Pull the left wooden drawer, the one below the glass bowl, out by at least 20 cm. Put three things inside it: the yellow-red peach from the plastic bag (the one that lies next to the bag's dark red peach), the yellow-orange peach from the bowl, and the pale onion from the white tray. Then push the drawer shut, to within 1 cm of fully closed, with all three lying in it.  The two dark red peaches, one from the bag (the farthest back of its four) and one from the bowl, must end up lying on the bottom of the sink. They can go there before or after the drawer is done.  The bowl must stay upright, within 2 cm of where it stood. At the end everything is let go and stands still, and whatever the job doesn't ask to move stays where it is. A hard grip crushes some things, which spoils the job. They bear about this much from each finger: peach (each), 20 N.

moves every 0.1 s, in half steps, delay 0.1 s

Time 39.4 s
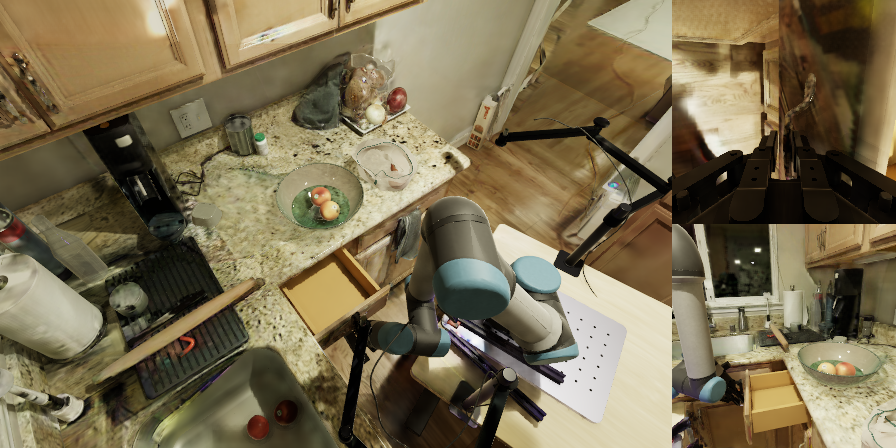C553 R518787354471588539448452571014

R522500472
R511498485
R507498493
R504498498
hold
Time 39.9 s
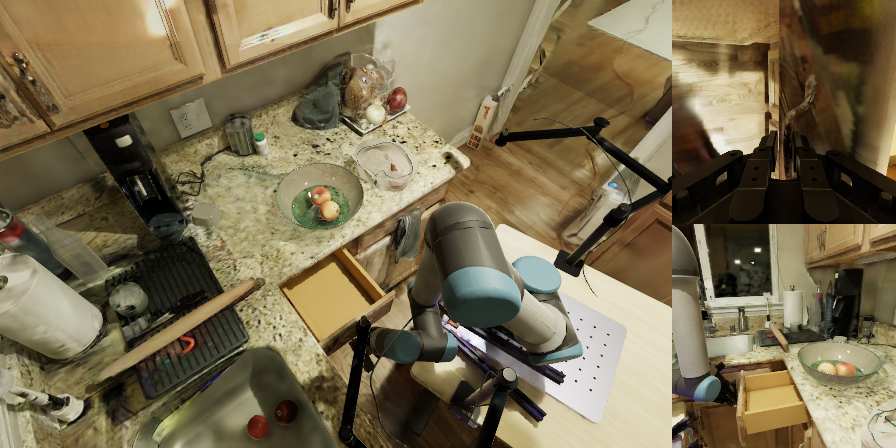C553 R521787351471588539448452571014

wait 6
R505482492
R511464485
R515432487496506500500
R514416497494512500500
R506384524488526501508
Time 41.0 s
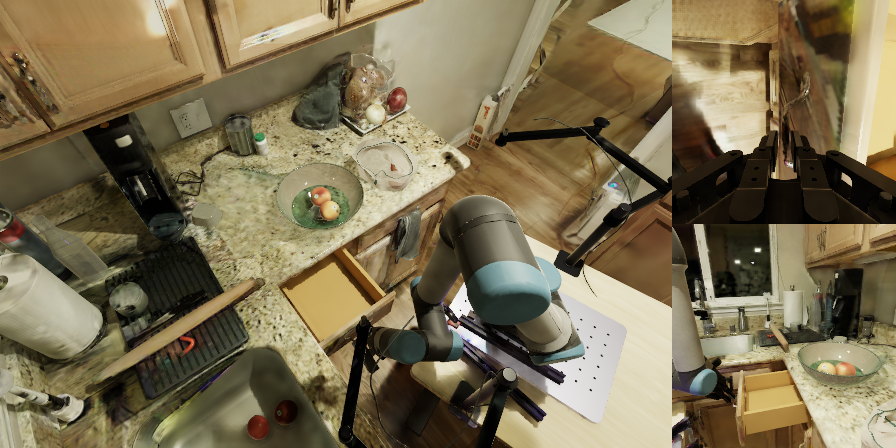C553 R523777349473588538450453573014

R501368542486536501508
R488360569482544501516
R479368580482546501509
R464384599480546502519
R457394608480546502511
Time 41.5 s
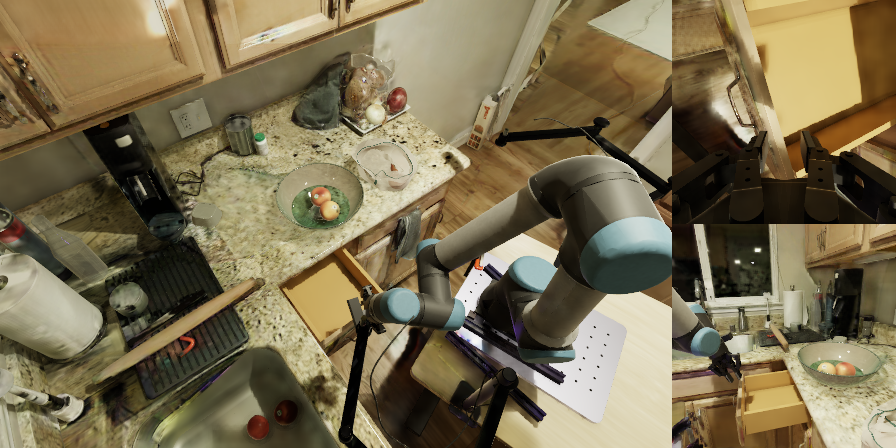C553 R521748363484593533476464590032

R452404618480544502521
R450406621482544501511
R452416626482544501520
R451424631482544501510
R454438640482544501518
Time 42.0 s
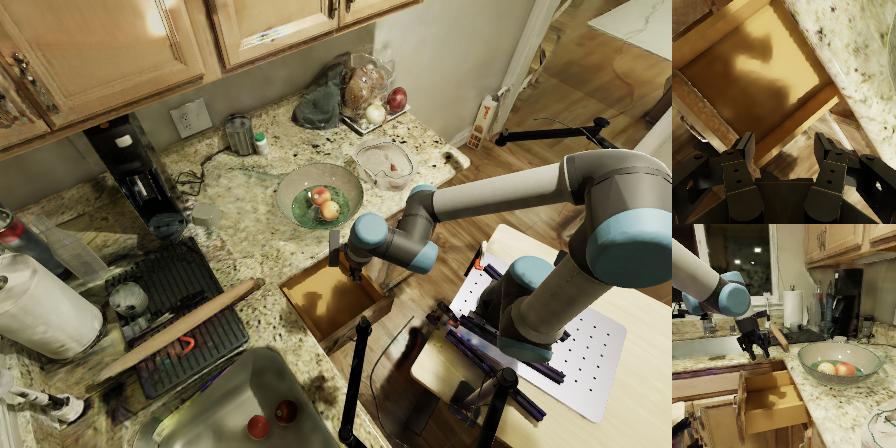C553 R511729390494597523509478597063

R456446644482544501509
R458466648482544500521
R458478650480544500513
R462504642482542500512
R467518631484542501500
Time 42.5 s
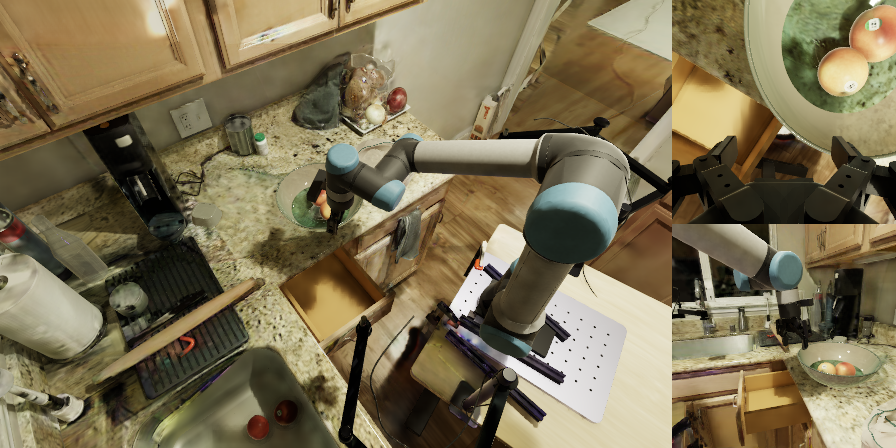C553 R501721421499600509541492591084

R471538613486536501500
R472544603486534501500
R480540574490524501500
R486530553492518501500
R496516526496508500500
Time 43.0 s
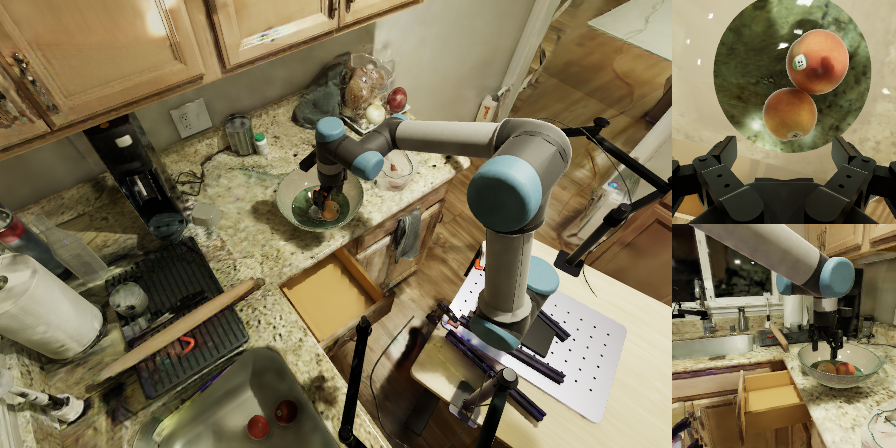C553 R496729441500600500560500580085

R497508514
R499500506
R499500506
R499500506
R500502506
R500502504
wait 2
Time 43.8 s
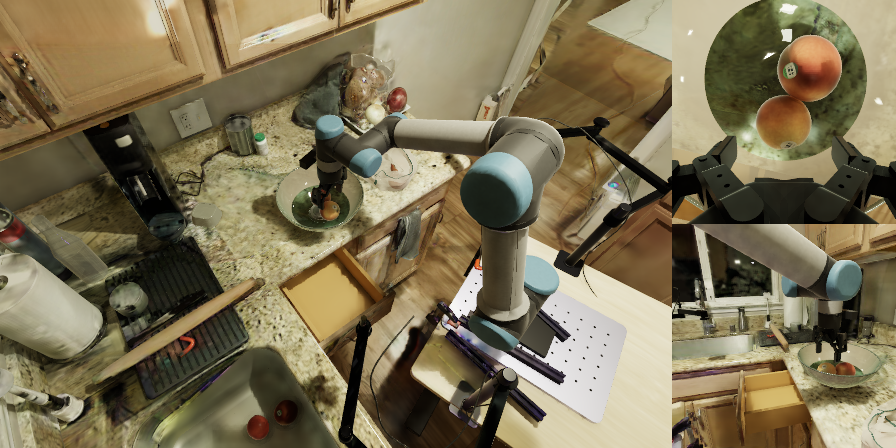C553 R496730442500600499562501579085

hold
R498516500
R496530500
R496550500
R496558500
R498552498
R498540498
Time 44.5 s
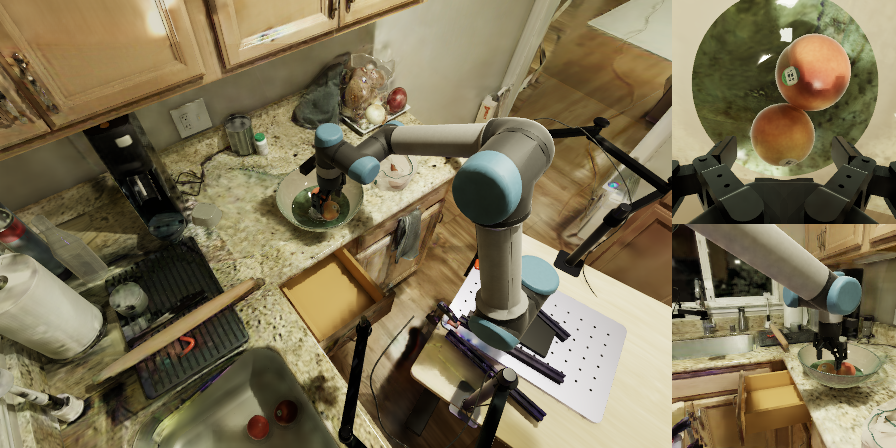C553 R495739443499600500562501578085

R500534496
R500536496
R501534494
R501528494
R501518494500498500486
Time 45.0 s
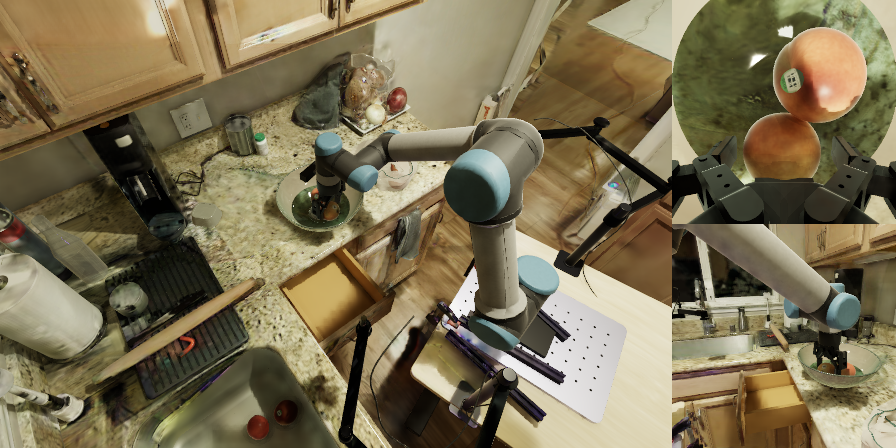C553 R495746443499600500562501578085

R500510496500498500486
R500504496500500498487
R502502496
R502502496
R500502496
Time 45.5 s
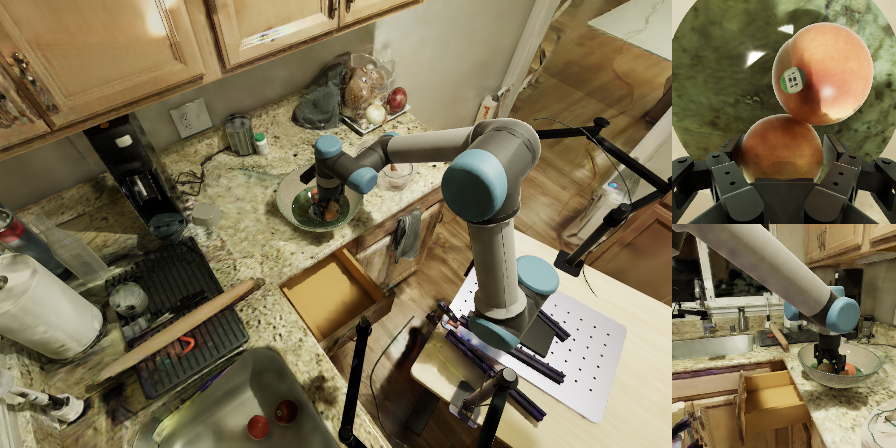C553 R495747443500600500562500578070

hold
hold
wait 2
R500500500500500500491
R500500500500500500491
R500500500500500500493
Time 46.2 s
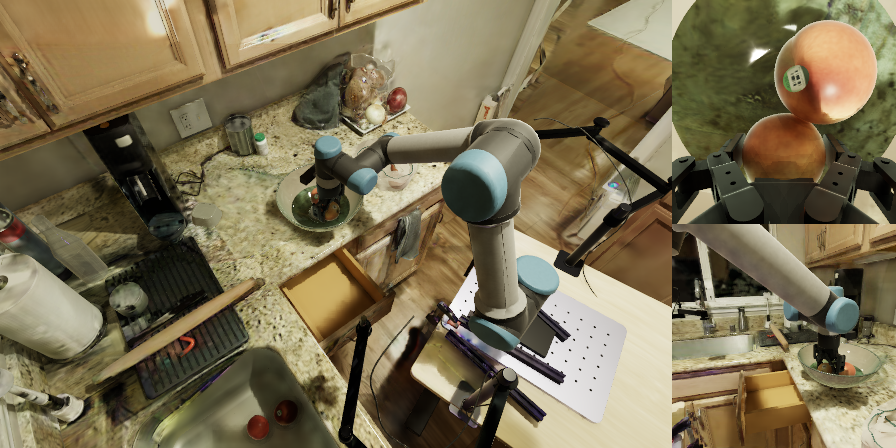C553 R495747443500600500562500579062

hold
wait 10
R500482500
R500466500
R500432500
R500410500
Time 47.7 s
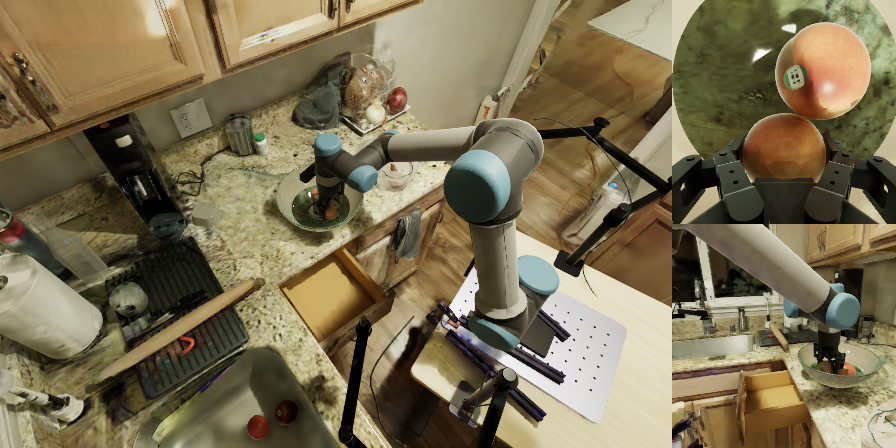C553 R495743443501600499562500579062

R500388496
R501382490
R503400468
R506420451
R506454451
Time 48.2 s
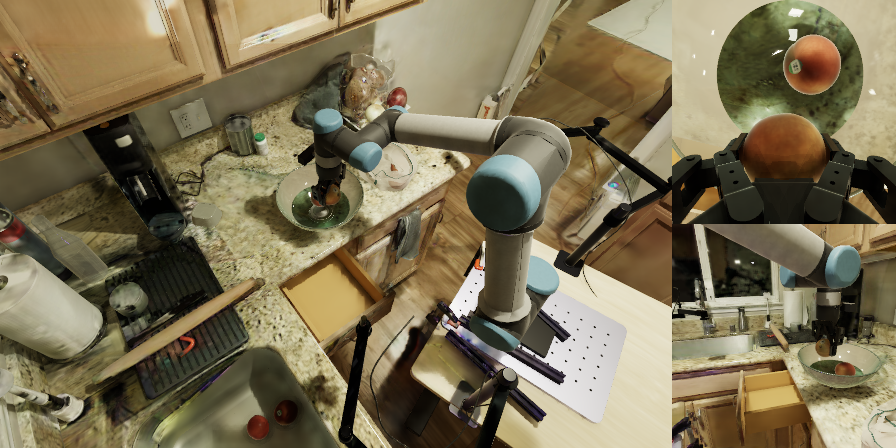C553 R496721438501600499562500579062

R507470461
R504488480
R501494490
hold
hold
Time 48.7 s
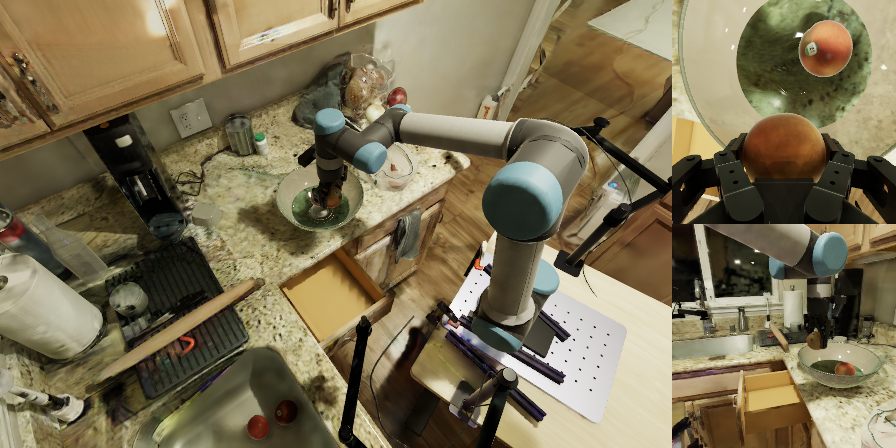C553 R496718433500600499562500579062

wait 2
R502500480
R507502459
R511506415
R515508386
R518510360
R520512358500498502500
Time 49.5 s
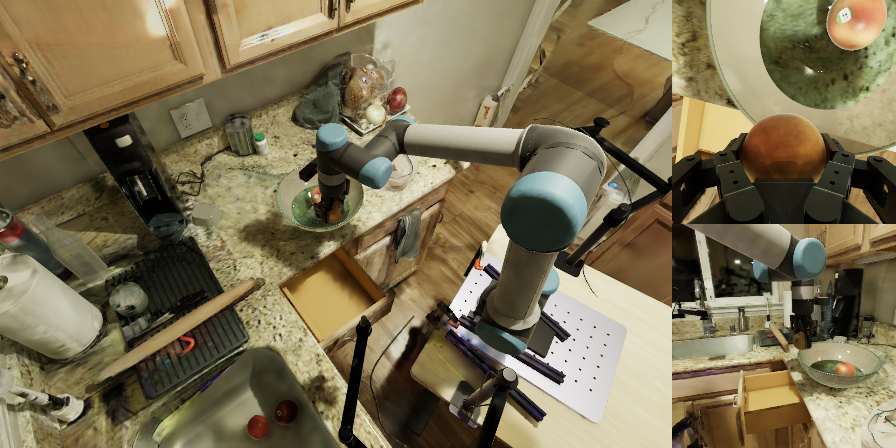C553 R499719414500600499562500579062

R520516356
R520522356
R519542364
R519562372
R518596402
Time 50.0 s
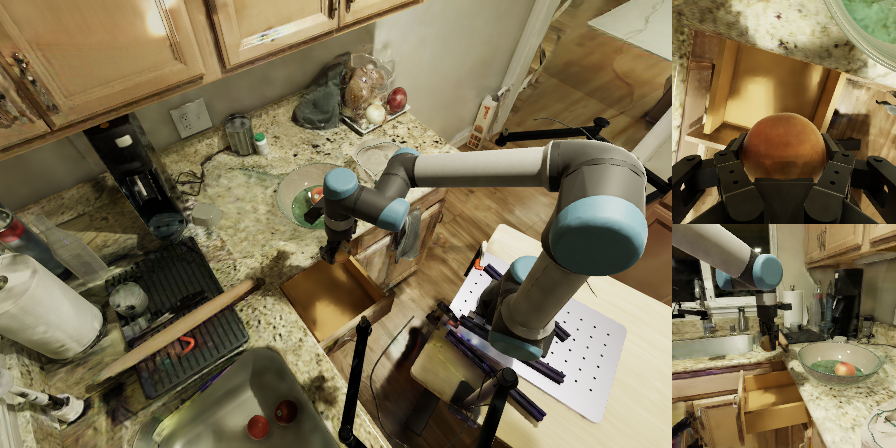C553 R503727383500600500561501579062

R518618428500498500500
R515640461
R514644473
R511650487
R509650489
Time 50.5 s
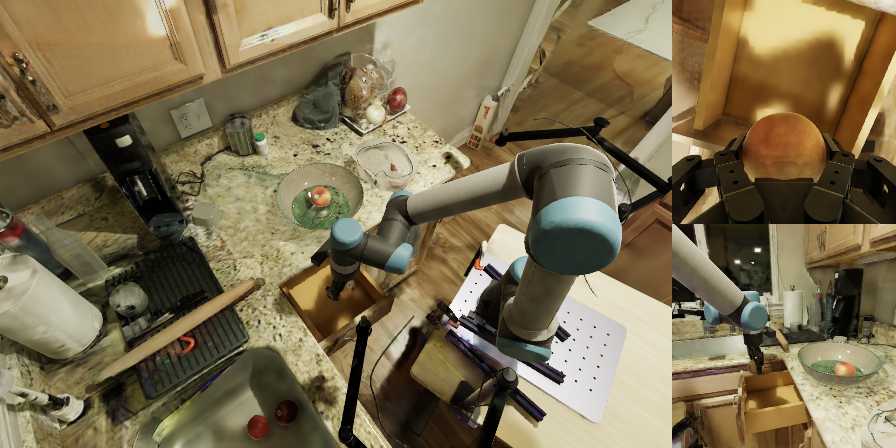C553 R506756372499600500560501580062

R506642496
R504630498
R502602500
R502580500
R502554500
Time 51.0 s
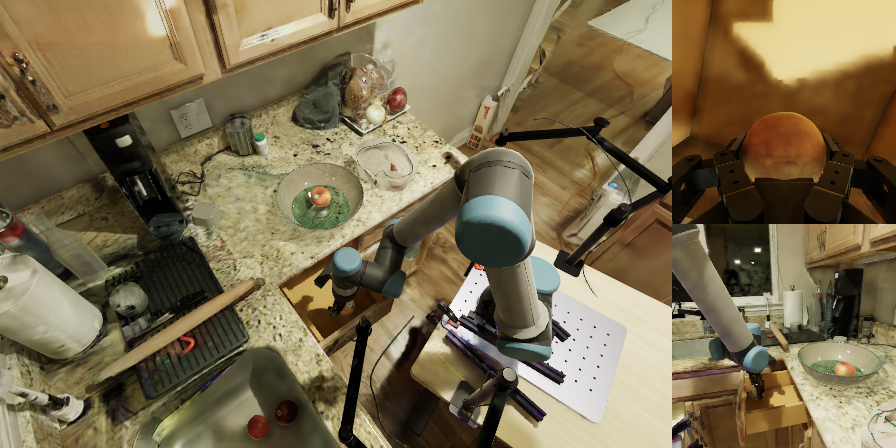C553 R507782372499600500560501580062

R504546500
R504536500
R504534500
R502522500500500498523
R502512500500500498523
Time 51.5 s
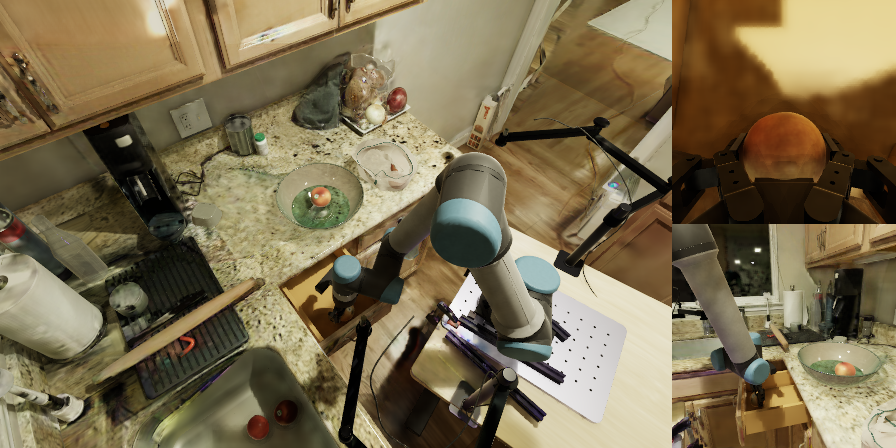C553 R507790372500600500560501580064

R500502500500500500521
R502502500500500500509
hold
hold
hold
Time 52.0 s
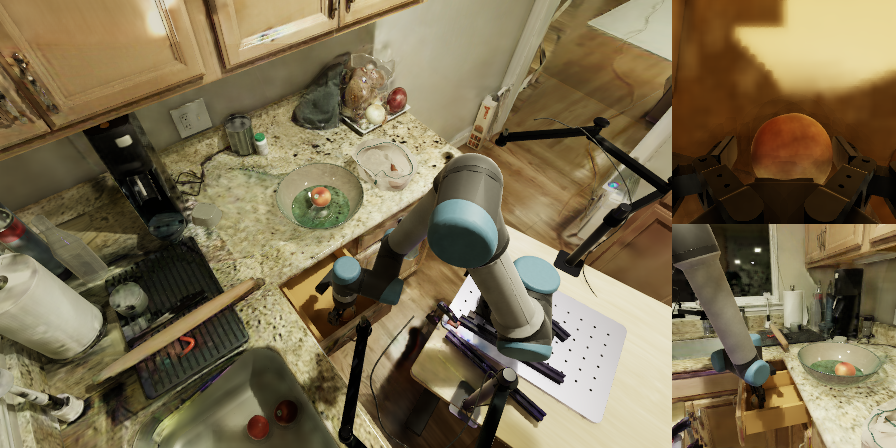C553 R507790372500600500560500580085

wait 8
R500478500
R500458500
R498416500
R498392500
R498362504
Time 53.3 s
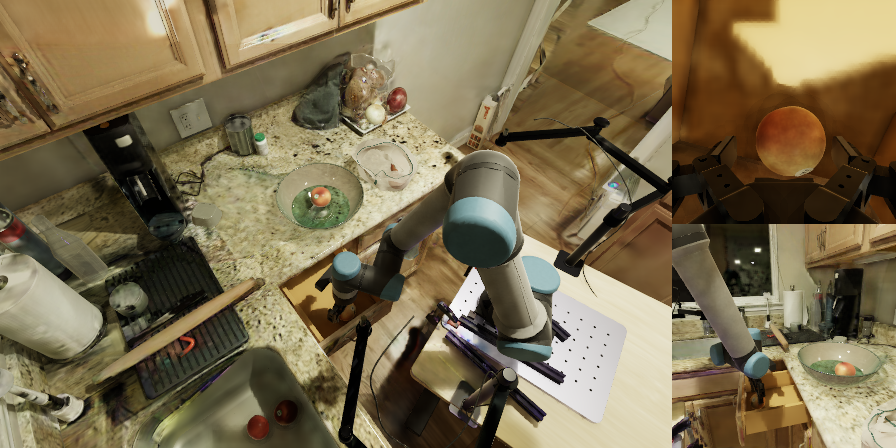C553 R507779371500600500560500580085

R499352506
R500348528500506502500
R502352548500512502500
R504362576500520502491
R507370586500524500491
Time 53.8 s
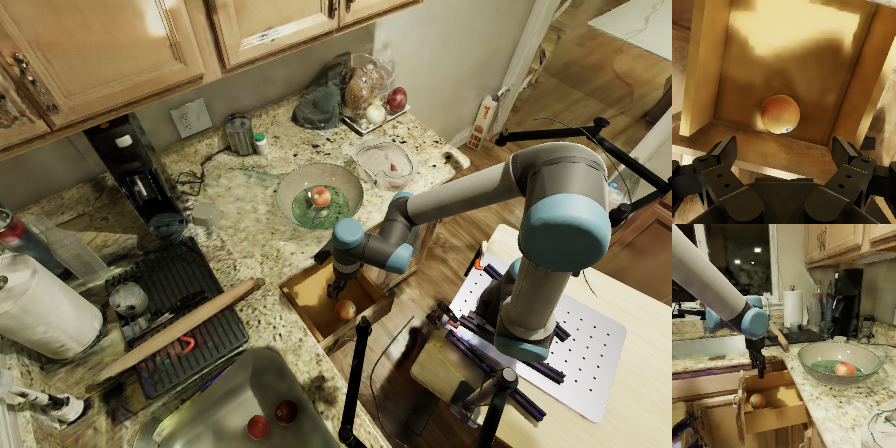C553 R508747379500600499565500576084

R517388603500526500492
R526400614500524500500
R537424627502526502500
R543438633502528502500
R552458638502528502500
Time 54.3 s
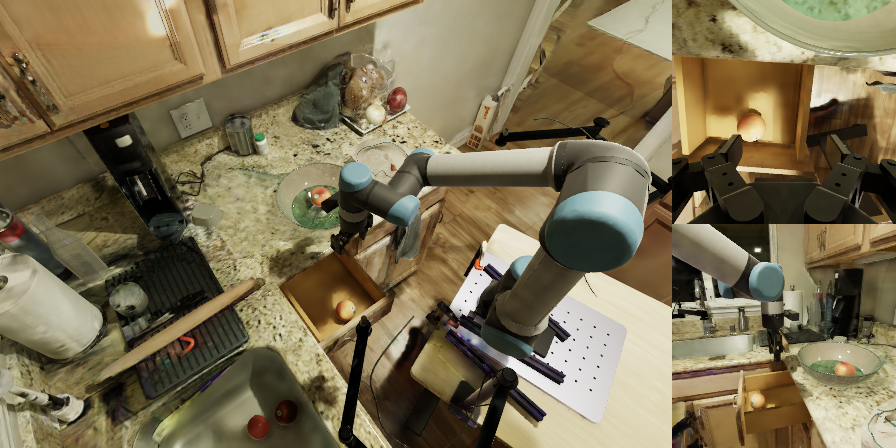C553 R514727404500600500579500561076

R556466640500526500500
R560478642500524500500
R562482641500524500500
R562488639500524502500
R562488639500526500500
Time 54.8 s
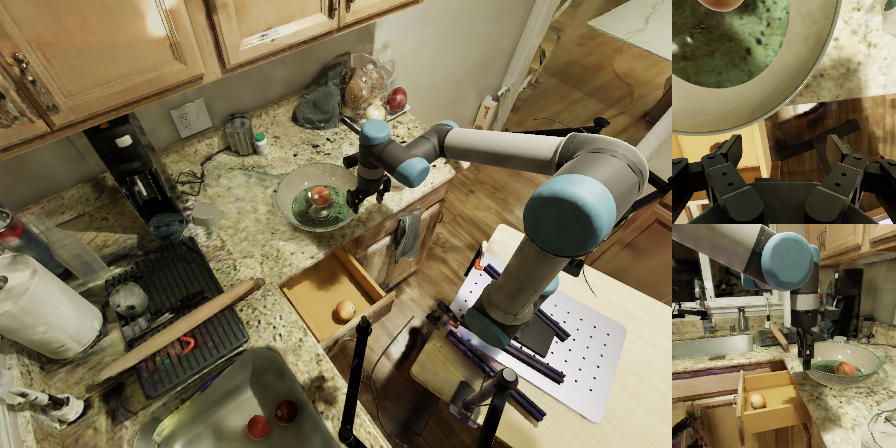C553 R527722436500600500590500545076

R560488640500526500500
R560488640500524500500
R562488639500524500500
R562488639500524500500
R562488641500524500500
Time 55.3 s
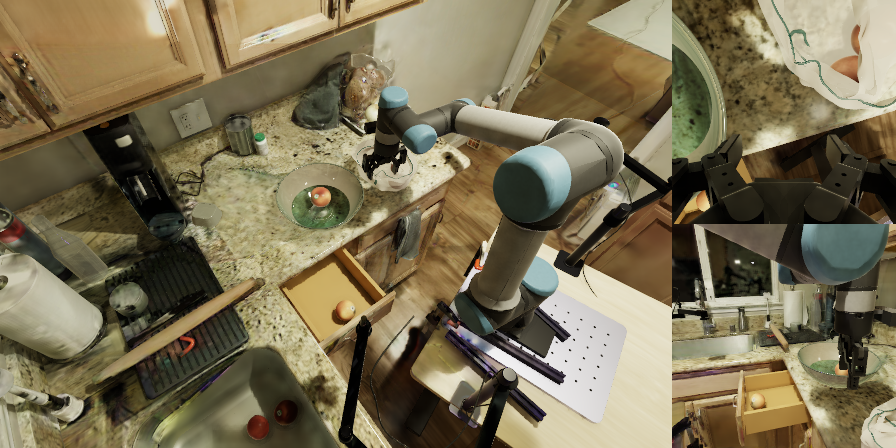C553 R541720468500600500597500526076

R562490639500524500500
R562502637500524500500
R559514634500526500500
R554534620500524500500
R549542608500522500500
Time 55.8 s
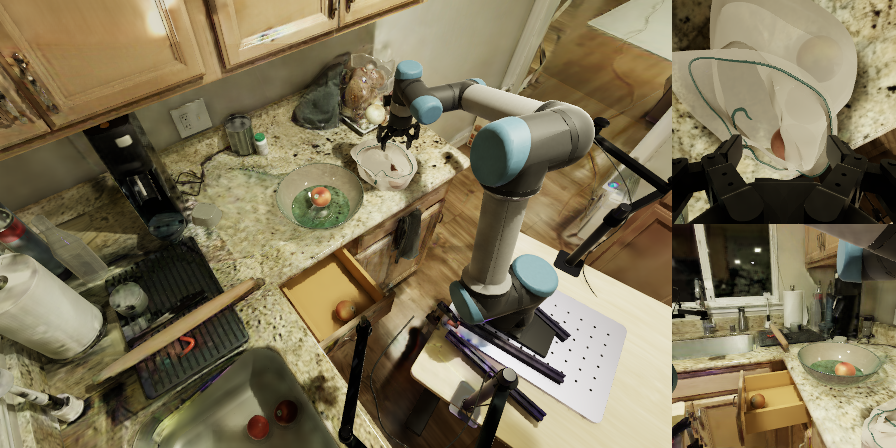C553 R554722498500600500600500507076

R540552591500518500500
R535556581500518500500
R525546558500514500500
R517534541502510500500
R508514519
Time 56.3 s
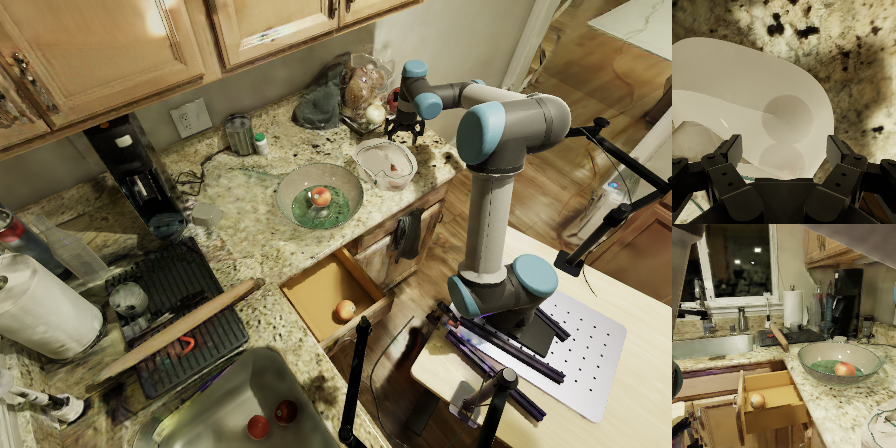C553 R561733514500600500600500496076

R505506510
hold
hold
hold
hold
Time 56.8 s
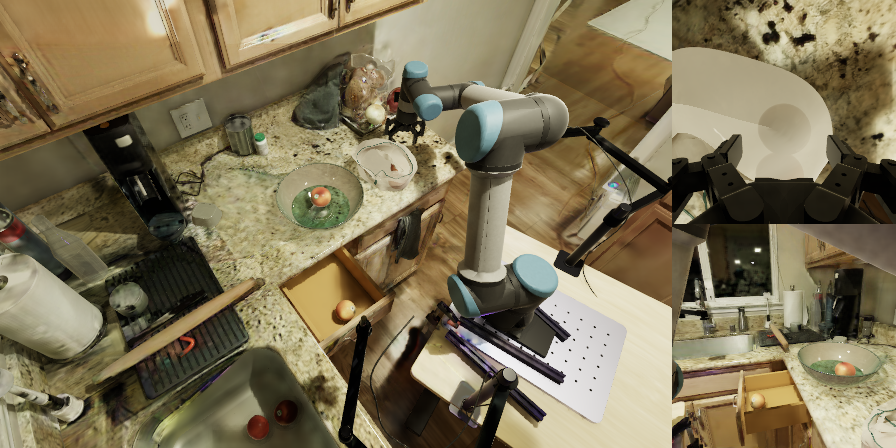C553 R562734515500600500600500495076

R500520496
R499540492
R499560492
R500564494
R498560496
R498550494
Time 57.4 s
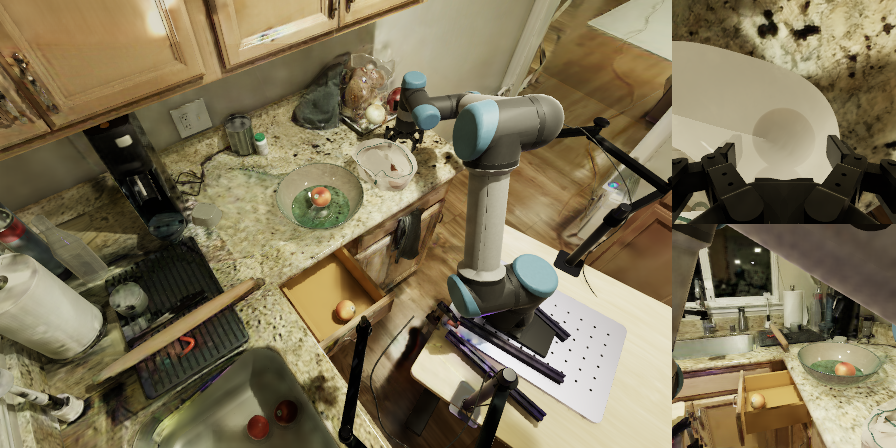C553 R562744514500600501600500495076

R498540496
R500536496
R498524496498500500491
R498512494498500500491
R498504496498500500492
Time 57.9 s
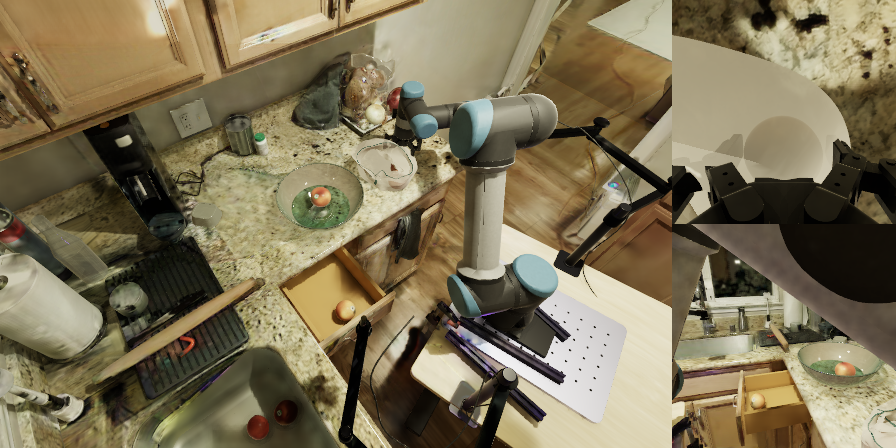C553 R562750514500600501600500494067

R500504496
R500504496
R498502496
hold
hold
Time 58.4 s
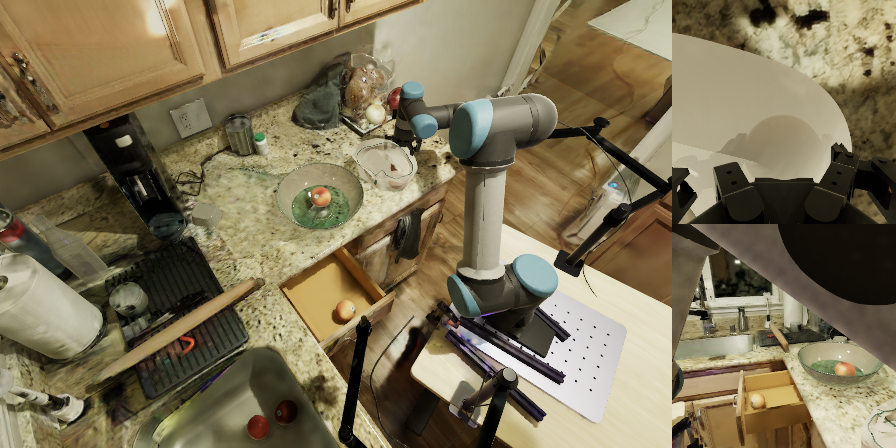C553 R562751514500600500600500494067

hold
hold
R500500500500500500491
R500500500500500500491
R500500500500500500492
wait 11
R500482500
R500464500
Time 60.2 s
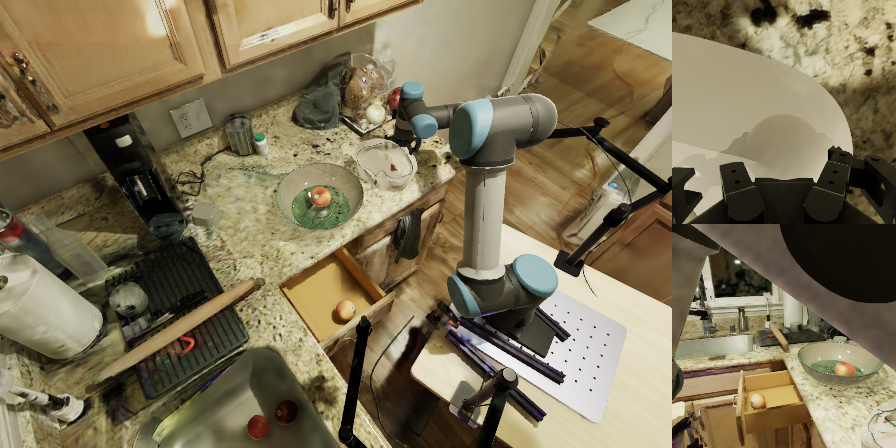C553 R562751514500600500600500494058

R500426500
R500398502
R498374498
R496368496
R484388475
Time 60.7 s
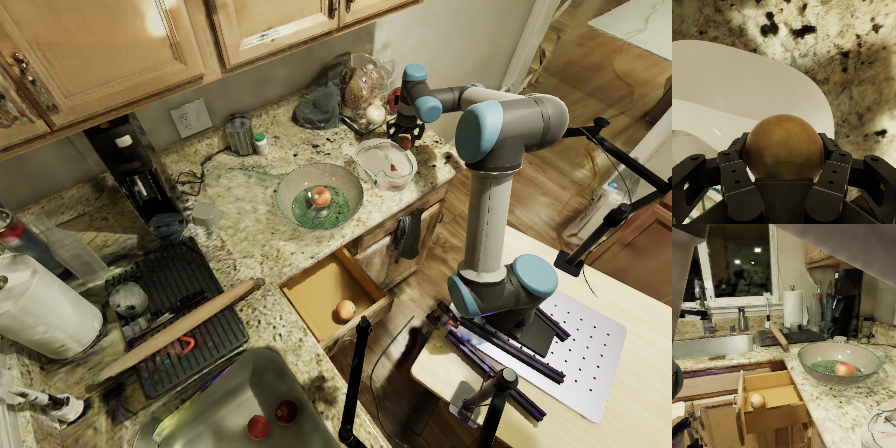C553 R562730513500600499600500494058

R475410460
R472446454
R479466464
R488486481
R495492490
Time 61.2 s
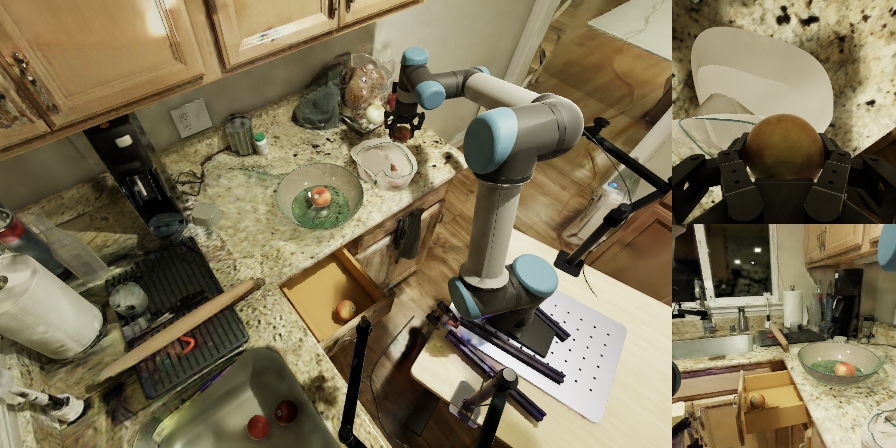C553 R557718505500600500600500495058

R500496498
hold
R500496500
R500496500
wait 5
R488500481
R481500461500504500500
R459498421500510500500
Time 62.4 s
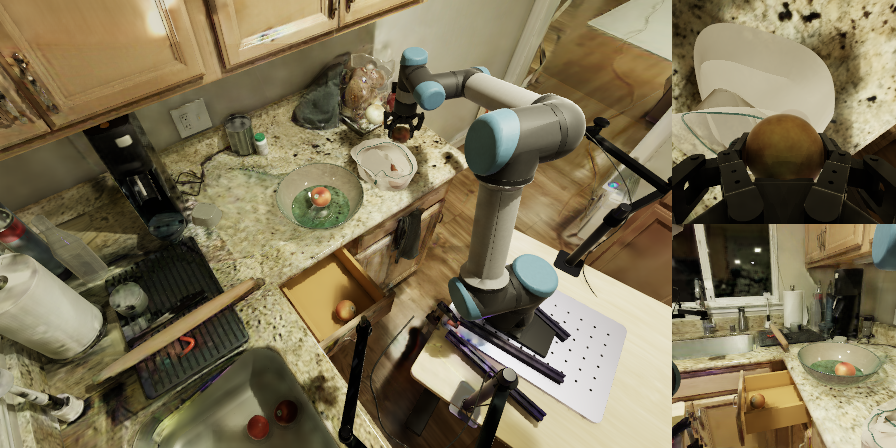C553 R555717502500600500600500494058

R447498394500514500500
R433498371500516500500
R433500367500516500500
R431500365500516500500
R433498365500516500500
